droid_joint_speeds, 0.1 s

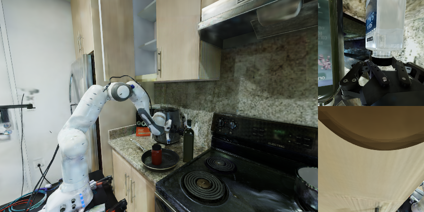R joints 3 31 -1 -105 -119 133 140, 783 -88 159, 75 -61 -25, 62 78 -1, 54. Camera -36 -738 541, 61 78 -15, 79 -62 -1

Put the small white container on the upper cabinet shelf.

[0.05, -0.78, 0.07, -0.72, 0.06, -0.05, -0.06, 0.85]
